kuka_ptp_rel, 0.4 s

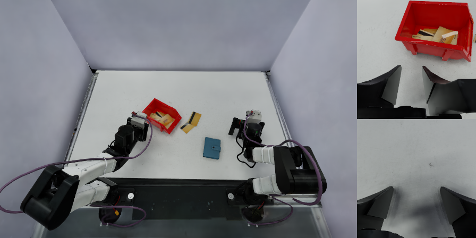R joints 0 83 15 40 10 6, 333 -329 25, 87 -17 -46, -20 -98 -1, 95. L joints -27 68 16 31 -11 4, 312 189 85, 90 -24 -36, -30 -94 -14, 40. Camera -110 8 857, 51 0 -86, 0 -100 0

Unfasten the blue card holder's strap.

L: PTP_REL {A1 -4.43, A2 1.40, A3 5.61, A4 -7.03, A5 4.98, A6 2.46}
L: GRIP(39.4)
